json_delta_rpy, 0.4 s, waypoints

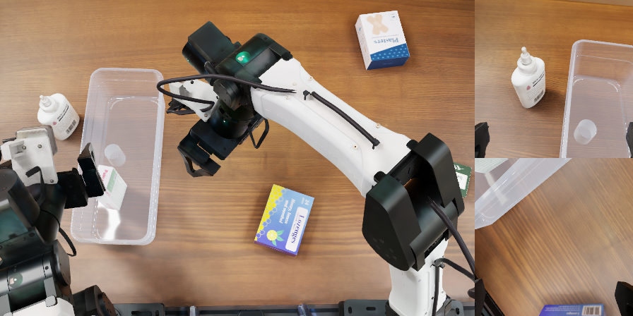R 271 66 139, -16 31 -94, 75 -58 -31, 94. L 254 302 176, 85 7 -52, 10 -99 3, 95. Camera 6 38 904, 31 -2 -95, -2 -100 1

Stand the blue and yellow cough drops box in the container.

{"right": {"position": {"x": -12.2, "y": -55.9, "z": 3.8}, "rotation": {"roll": -8.2, "pitch": 8.4, "yaw": -18.0}, "grip": 1.00}, "left": {"position": {"x": -6.5, "y": 15.0, "z": 26.2}, "rotation": {"roll": 2.2, "pitch": -1.1, "yaw": 9.8}, "grip": 1.00}}
